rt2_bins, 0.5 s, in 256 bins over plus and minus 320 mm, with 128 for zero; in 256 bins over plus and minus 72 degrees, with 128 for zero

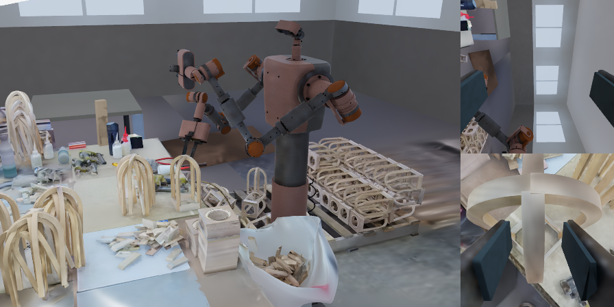R 466 -156 251, 40 41 -82, 72 -70 0, 37. L 522 -36 689, 1 -100 0, -1 0 100, 78. Camera 938 1742 964, -32 -88 -34, -94 34 0

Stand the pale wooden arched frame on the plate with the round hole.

0 129 129 125 128 128 128 159 128 128 128 128 128 128 0
